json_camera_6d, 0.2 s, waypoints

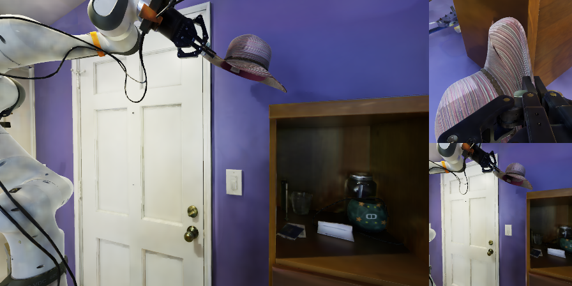R -9 -263 531, 83 55 12, -56 78 29, 5. Camera -84, -1 -100 -2
{"arm": {"position": [-0.009, -0.263, 0.531], "rotation": [-0.060, 0.306, -0.950, -0.559, 0.778, 0.286], "gripper": 0.005}}

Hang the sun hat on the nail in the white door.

{"arm": {"position": [-0.045, -0.242, 0.559], "rotation": [-0.140, 0.375, -0.917, -0.593, 0.709, 0.381], "gripper": 0.000}}
